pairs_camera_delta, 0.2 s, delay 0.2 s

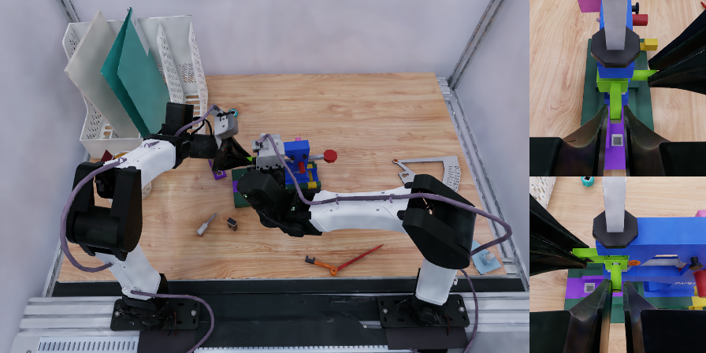R 1 -18 917, -10 -66 75, 99 -11 4, 9. L -43 -45 942, 96 5 28, 11 84 -54, 10. Camera 920, -1 -53 -85

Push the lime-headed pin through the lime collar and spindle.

R: position x=-1 y=-4 z=+3 rotation rx=+0.5 ry=-0.4 rz=+0.4 grip=-9 | L: position x=+0 y=+0 z=+0 grip=-10
